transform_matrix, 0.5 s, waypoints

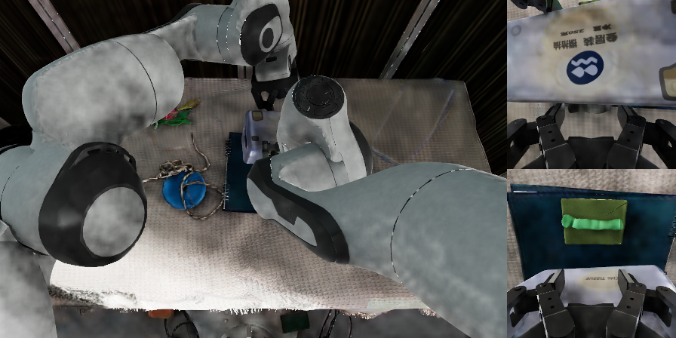R 523 -56 122, 15 1 -99, -10 100 0, 63. L 639 -42 119, -30 -27 -92, -9 96 -26, 63. Camera 201 4 851, 37 3 -93, 9 -100 1
right matrix: -0.984 -0.096 0.152 0.523 -0.096 0.995 0.011 -0.056 -0.152 -0.004 -0.988 0.122; gripper: 0.063
left matrix: -0.951 -0.090 -0.295 0.639 -0.006 0.961 -0.275 -0.042 0.309 -0.260 -0.915 0.119; gripper: 0.063

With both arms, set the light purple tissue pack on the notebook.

right matrix: -0.981 -0.088 0.170 0.530 -0.088 0.996 0.009 -0.050 -0.170 -0.006 -0.985 0.091
left matrix: -0.945 -0.085 -0.316 0.631 0.006 0.961 -0.275 -0.041 0.327 -0.262 -0.908 0.087
